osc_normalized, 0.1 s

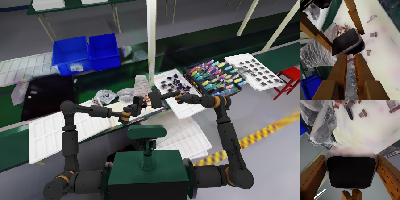R 574 4 106, 11 82 -56, -75 -30 -59, 47. L 537 36 135, 63 -28 -72, -68 23 -69, 7. Camera -97 -4 1001, 62 -2 -79, -4 -100 0

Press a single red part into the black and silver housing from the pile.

[0.005, 0.012, -0.008, 0.082, 0.027, 0.064, 0.00, 0.002, -0.006, -0.003, 0.061, -0.041, -0.090, 0.92]
